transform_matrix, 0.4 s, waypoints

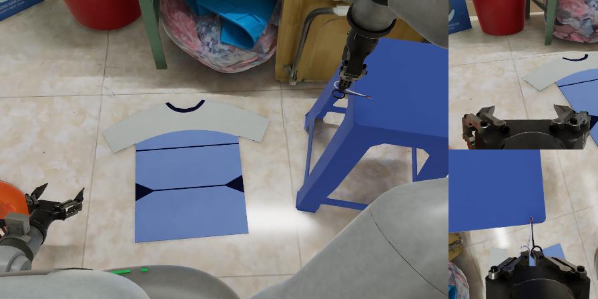R 474 -429 500, 0 0 -100, -95 30 0, 8. L 435 214 138, 82 -13 -56, -17 -99 -2, 97. Camera 24 -187 1167, 44 -2 -90, -4 -100 0
right matrix: -0.300 -0.954 -0.004 0.474 -0.954 0.300 0.001 -0.429 0.000 0.004 -1.000 0.500; gripper: 0.008
left matrix: 0.548 -0.166 0.820 0.435 -0.107 -0.986 -0.128 0.214 0.830 -0.017 -0.558 0.138; gripper: 0.097

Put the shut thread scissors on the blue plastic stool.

right matrix: -0.196 -0.981 -0.003 0.488 -0.981 0.196 -0.003 -0.483 0.004 0.002 -1.000 0.508; gripper: 0.000
